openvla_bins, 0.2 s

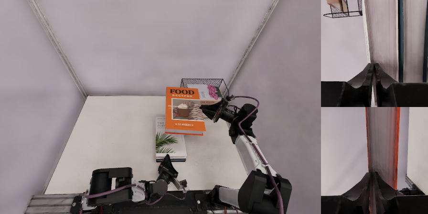R 206 6 664, -80 -48 37, -4 65 76, 7. L 44 281 751, 52 -53 67, -12 73 67, 6. Camera 836, 3 -64 -77

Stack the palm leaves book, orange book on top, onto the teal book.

128 128 128 128 128 128 5 129 127 128 129 129 127 83
